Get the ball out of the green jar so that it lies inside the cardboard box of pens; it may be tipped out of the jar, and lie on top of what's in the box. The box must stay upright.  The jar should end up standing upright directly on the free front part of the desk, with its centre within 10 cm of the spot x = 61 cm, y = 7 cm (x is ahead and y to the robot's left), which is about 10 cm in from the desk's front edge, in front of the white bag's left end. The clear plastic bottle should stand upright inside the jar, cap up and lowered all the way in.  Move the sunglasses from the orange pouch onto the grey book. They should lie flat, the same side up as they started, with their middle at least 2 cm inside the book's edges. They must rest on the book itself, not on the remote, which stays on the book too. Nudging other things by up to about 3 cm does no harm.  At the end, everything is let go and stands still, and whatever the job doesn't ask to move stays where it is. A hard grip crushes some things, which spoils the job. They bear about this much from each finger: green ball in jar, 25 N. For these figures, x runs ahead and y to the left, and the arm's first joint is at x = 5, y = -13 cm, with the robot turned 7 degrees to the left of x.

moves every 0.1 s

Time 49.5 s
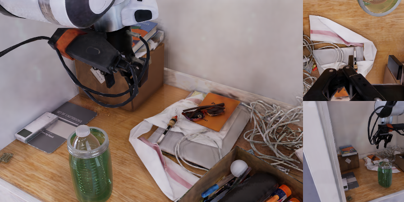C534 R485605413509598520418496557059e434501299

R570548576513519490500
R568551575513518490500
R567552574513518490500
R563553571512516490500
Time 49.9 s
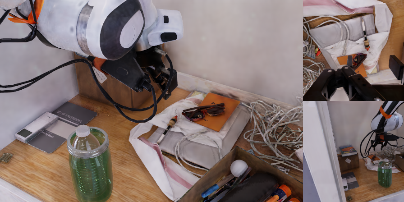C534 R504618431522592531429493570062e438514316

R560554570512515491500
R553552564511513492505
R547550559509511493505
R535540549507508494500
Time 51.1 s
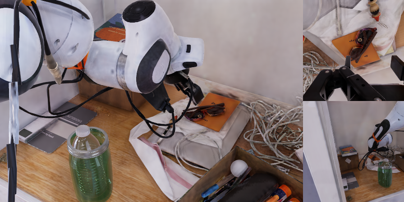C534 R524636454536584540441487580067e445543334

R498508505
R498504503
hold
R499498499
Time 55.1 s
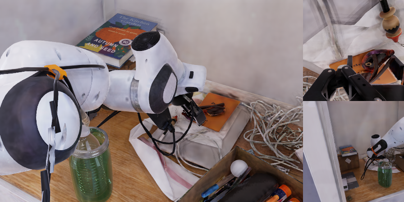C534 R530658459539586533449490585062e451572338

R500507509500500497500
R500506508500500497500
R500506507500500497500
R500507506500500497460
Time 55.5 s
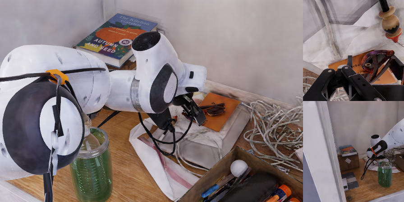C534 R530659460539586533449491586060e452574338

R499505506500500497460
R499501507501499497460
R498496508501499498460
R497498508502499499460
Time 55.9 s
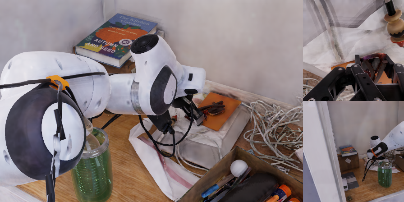C534 R531660460541586532449492586039e452577338

R497498507502499499461
R498498506502499499461
R499498504501499499462
R500498502
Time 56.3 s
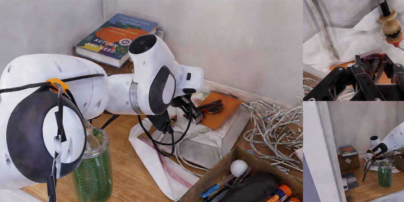C534 R530660461541585533448492585038e452578338

R500498501
R501498501
R501498501
R501498501
R501498500
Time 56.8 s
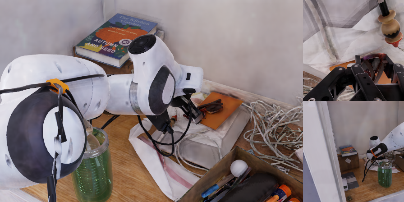C534 R530660461541585533448492585038e452578338

hold
hold
hold
hold
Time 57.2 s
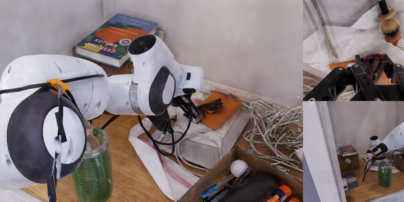C534 R530660462542584534448492585038e452578338

hold
R499496498
R498492497
R496482494
R493474491
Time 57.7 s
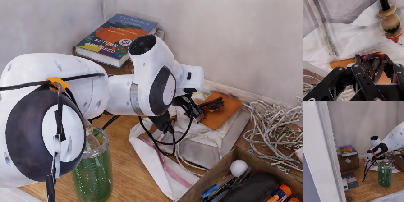C534 R531658462542584535448491585038e452576338

R491472490
R490474489
R491483489497500501490
R493490489497499501490
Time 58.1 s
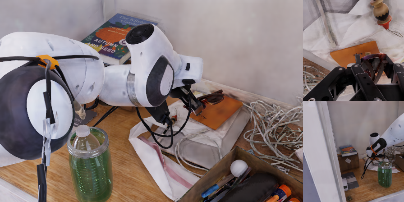C534 R530652461542584535449490585038e449569339

R494496490497499501490
R496498492
R496497494
R496496495
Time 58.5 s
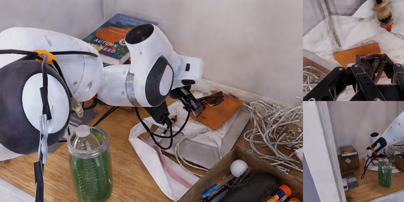C534 R529652460542584534449491586038e448567339

R496495497
R496496498
R498498499
hold
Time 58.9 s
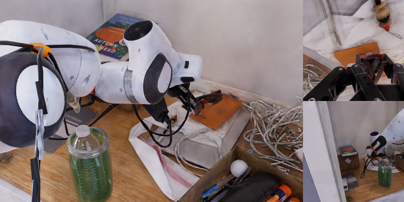C534 R528651459542585533448492585038e447564339

hold
R500502500
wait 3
R495496498
R490492495500498501490
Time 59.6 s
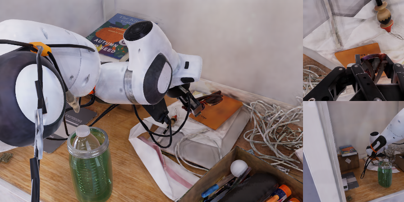C534 R528651459542585533448492585038e447563339

R477480486500496502490
R466469478499494503490
R450459469498492504490
R437453462498491505490
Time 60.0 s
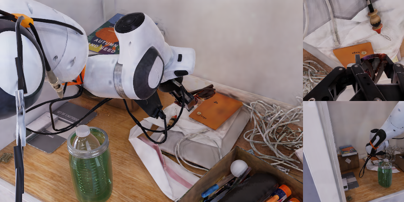C534 R521643456539585536443492582038e442550337

R424457463497490506490
R416466463496490506490
R411478471497489505490
R411485479497489503490
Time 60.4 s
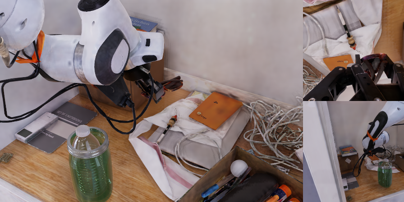C534 R496633449530588536434492575038e431530330

R413489486498488502490
R417491491499488501490
R424497499501487500490
R431502506502486499490
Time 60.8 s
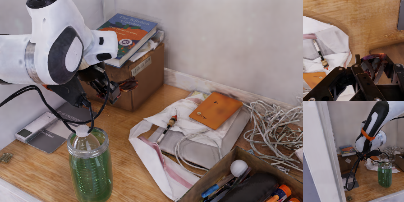C534 R467633447523590538424492565038e421523325

R440515516504484498490
R447525524505481496490
R457536530506481495490
R464544535507482495490
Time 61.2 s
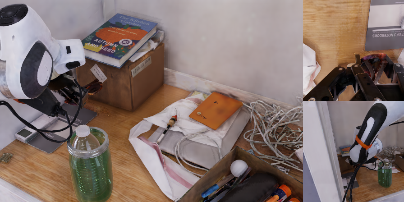C534 R445640450515588544413491548038e418525327

R477550536507486496490
R487551538506490496490
R499547535505495497490
R505542533504498498490
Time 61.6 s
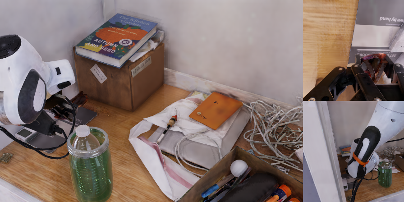C534 R437655454512587548408492538038e417535333

R509532528504499498490
R511525524504500499490
R511518521504501499490
R511513519504501499490
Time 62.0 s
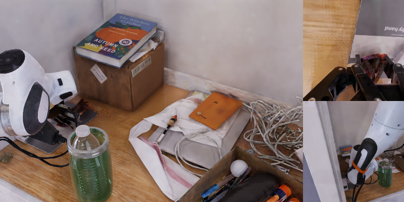C534 R436663456513587549407493537038e417542336

R510509518504501500490
R510506516503501500490
R510504515503501500490
R510503515503501500490
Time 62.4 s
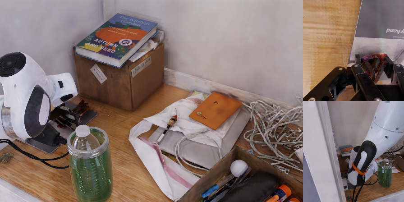C534 R436664457513586549407493537038e417544337

R510502514503501500490
R510502514503501500490
R510503514503501500490
R509502513
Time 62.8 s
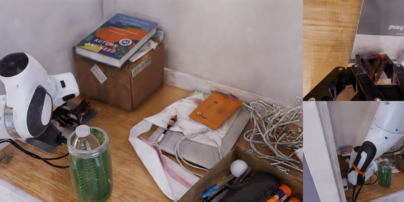C534 R438665459513586550408492537038e418545337

R506502510
R502502506
R499502502
R498502500
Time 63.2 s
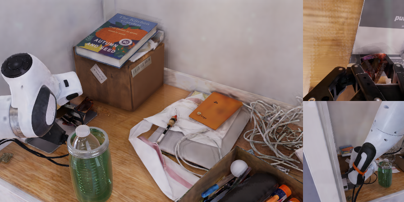C534 R439665461513585551407492537038e419547338

R498502499
R498502498
R498502498
R498502498499501500514
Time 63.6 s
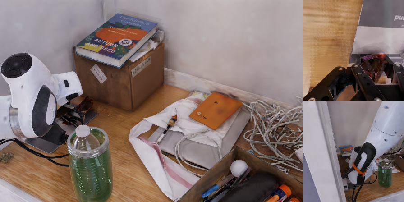C534 R439665461513585552408491537038e419547338

R498501498499501500513
R498501498499500500513
R499501497499500500507
R502497497
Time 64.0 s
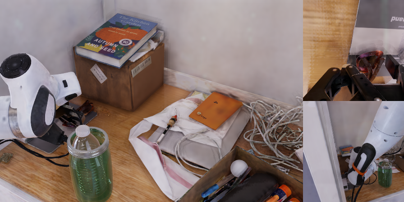C534 R438665461513585552408491538051e419547338

R502494497
R502484496
R502474496
R502457494
R503442490
R503436484
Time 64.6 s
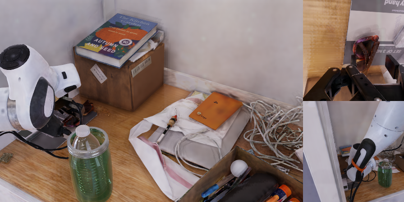C534 R438657463513583554408490538051e419543337

R503436477497500499500
R502447475496500499500
R501460474496500500500
R501475477496500500500
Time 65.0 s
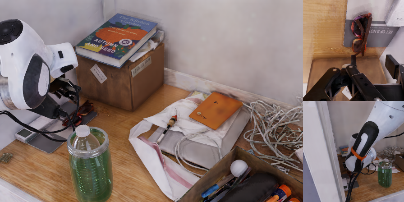C534 R439643462513583554408490538051e418533332

R501485480496499500500
R502490483496499499500
R502491485497499499500
R501490487497499499500
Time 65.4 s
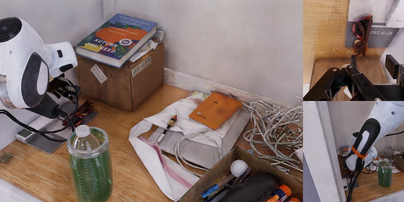C534 R439643460513584553408490538051e418531331

R501489488
R501489489
R500492492
R500496494
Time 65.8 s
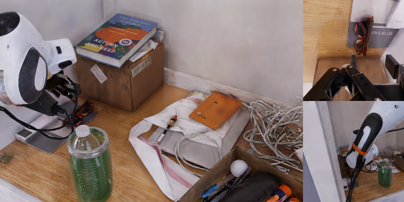C534 R439640457513585551408492538051e418528329

R500500497
R500502500
R500503502
R501502504
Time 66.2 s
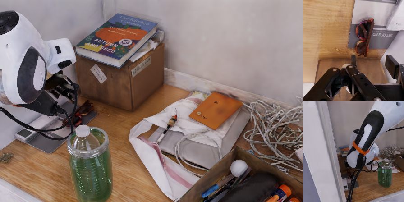C534 R439640456513585551408492538051e418527328

R501501504
R501501504
R501501504
R501501504
R501501504
R500501504
R500501504
R500501504
R500501504
R501501503
hold
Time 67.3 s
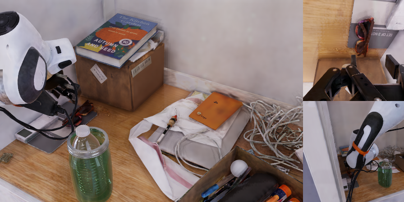C534 R439640457514585551408492537051e418528329

hold
hold
hold
hold
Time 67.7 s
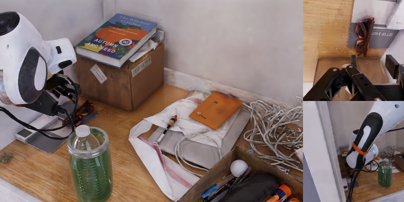C534 R439640457514585551408492537051e418528329

hold
hold
hold
hold
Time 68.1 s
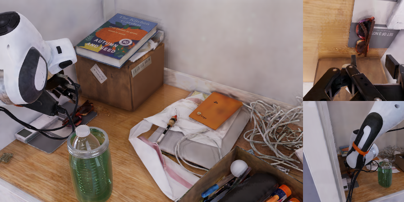C534 R440640457514585551408492538051e418528329

hold
hold
hold
hold
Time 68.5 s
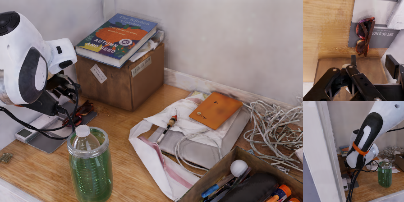C534 R440640457514585551408492538051e418528329

done
